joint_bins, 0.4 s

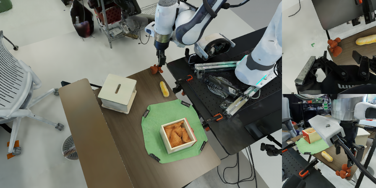R joints -44 15 12 -140 -9 156 -6, 419 -250 98, 0 -1 -100, 31 95 -1, 77. Camera 762 309 842, -19 -47 -86, -92 39 0

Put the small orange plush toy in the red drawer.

131 128 125 128 130 128 126 226
